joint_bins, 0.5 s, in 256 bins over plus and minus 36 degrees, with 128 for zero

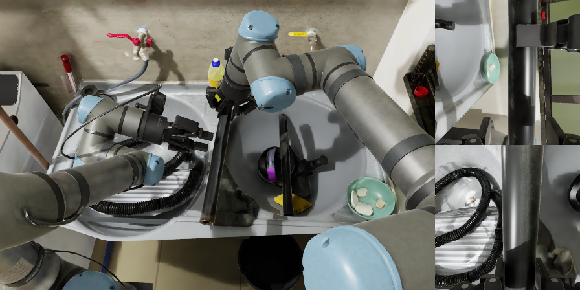R joints 107 -86 98 -109 -77 21, 469 30 281, 8 23 -97, -7 -97 -24, 31. L joints 74 -86 134 -167 -159 -28, 380 75 276, -7 -95 -30, -9 -29 95, 60. Camera -109 -12 996, 55 7 -83, 6 -100 -5

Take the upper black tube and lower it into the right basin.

125 131 127 127 128 124 2 130 124 127 138 127 133 176
